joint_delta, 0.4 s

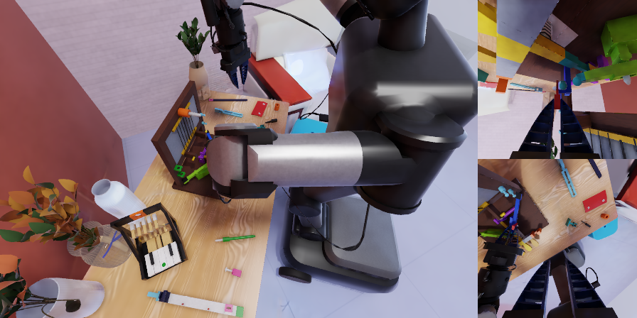R joints -112 -65 93 -90 -119 88 -10, 365 -190 334, -14 -4 -99, -53 -84 11, 26. L joints -91 34 -118 -91 173 -21 -22, 448 -61 109, 44 -56 -70, 79 61 0, 10. Camera 220 458 796, 13 -55 -83, -97 -22 -1

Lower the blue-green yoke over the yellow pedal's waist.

R500500500500500500500501 L505501502503493503502515
